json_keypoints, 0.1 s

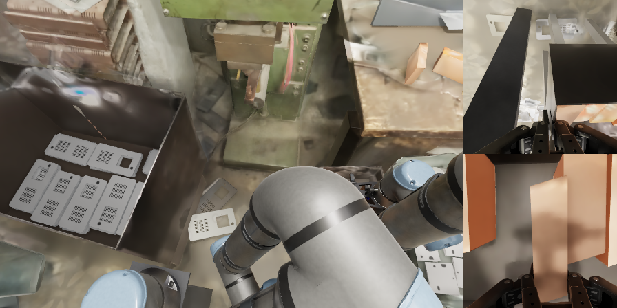R 363 -261 -131, 0 5 -100, 99 11 1, 36. L 94 -191 -98, 11 -64 -76, 99 17 0, 6. Camera 60 57 762, 45 14 -88, 18 -98 -7
{"right": {"points": [363.4, -266.3, -10.7, 335.6, -263.6, -130.7, 391.4, -257.6, -130.4]}, "left": {"points": [81.4, -114.4, -6.7, 106.7, -188.8, -98.2, 81.4, -193.1, -98.2]}}

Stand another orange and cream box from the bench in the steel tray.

{"right": {"points": [382.0, -263.8, -8.7, 372.8, -259.0, -128.7, 392.7, -256.8, -128.5]}, "left": {"points": [81.3, -114.6, -6.6, 103.9, -189.5, -98.2, 84.2, -192.8, -98.1]}}
